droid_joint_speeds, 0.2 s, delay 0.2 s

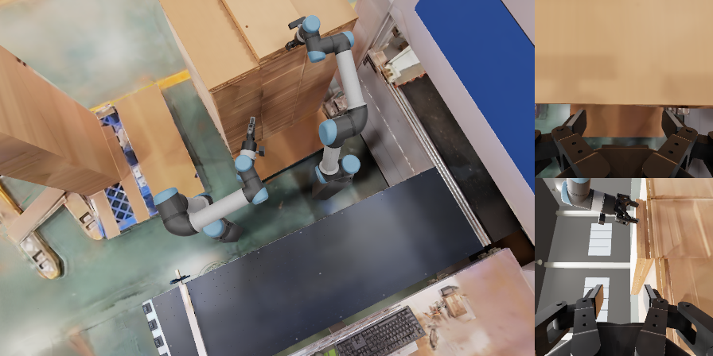R joints -216 -101 91 10 34 -90, -354 -22 551, -85 53 0, 0 1 -100, 45. L joints -248 -73 53 -90 -86 -10, -687 381 502, -34 -2 -94, -6 100 0, 85. Camera 196 -194 1941, -18 8 -98, 42 91 0

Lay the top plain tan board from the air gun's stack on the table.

[0.00, 0.00, 0.00, 0.00, 0.00, 0.00, 0.47, -0.01, 0.01, -0.13, 0.11, 0.00, -0.01, 0.00]
